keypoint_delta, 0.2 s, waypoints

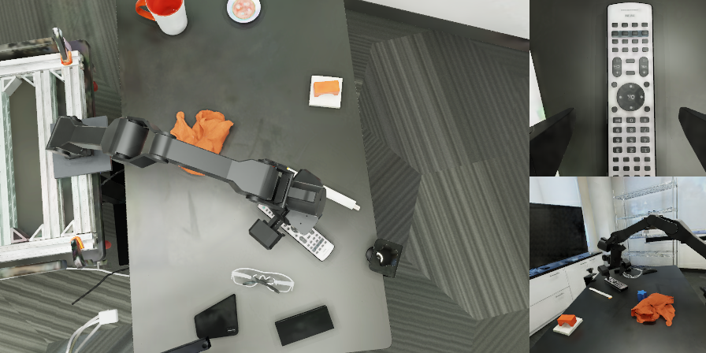R 67 1059 90, 30 92 -24, -65 1 -76, 80. Camera 1125, 0 98 18, 100 0 0

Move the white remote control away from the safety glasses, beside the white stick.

R500507492500499499501499499
